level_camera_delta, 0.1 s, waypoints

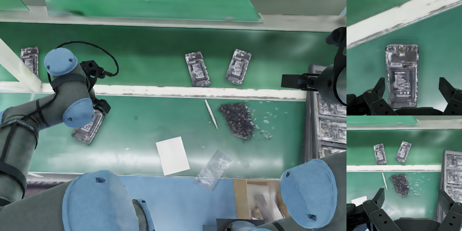R 308 527 287, 1 87 50, 100 1 -5, 88. L -273 874 361, 0 100 0, 93 0 -36, 88. Camera 958, 1 93 36, 100 -1 0

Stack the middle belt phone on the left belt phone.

L540490560500487500500
